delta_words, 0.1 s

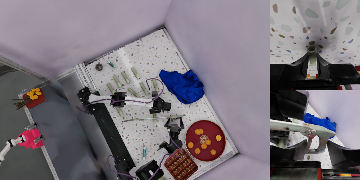R 283 1290 15, 9 6 99, 94 -32 -6, 69. L 147 1415 62, -1 100 1, 99 1 13, 25. Camera 1434, 0 99 16, 100 0 0

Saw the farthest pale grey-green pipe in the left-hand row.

R left 6 up 31 away 7 tipaway 2 ccw 2 tipright 4 close 39 L right 3 up 21 away 6 tipright 1 close 25
